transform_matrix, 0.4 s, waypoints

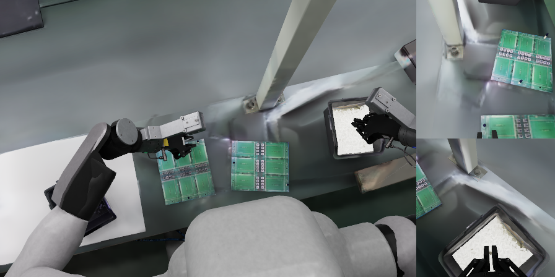R 253 -369 103, 44 37 -82, 64 -77 0, 3. L 318 52 46, -1 -57 -82, -100 2 0, 14. Camera 113 54 1093, 19 -5 -98, -24 -97 0
right matrix: 0.629 0.642 0.438 0.253 0.528 -0.767 0.365 -0.369 0.571 0.002 -0.821 0.103; gripper: 0.003
left matrix: -0.014 -1.000 -0.009 0.318 -0.820 0.017 -0.573 0.052 0.573 -0.001 -0.820 0.046; gripper: 0.014

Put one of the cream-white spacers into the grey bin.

right matrix: 0.630 0.642 0.436 0.255 0.527 -0.766 0.367 -0.380 0.570 -0.002 -0.822 0.081; gripper: 0.000
left matrix: -0.017 -1.000 -0.008 0.321 -0.820 0.018 -0.573 0.041 0.573 -0.003 -0.820 0.034; gripper: 0.015
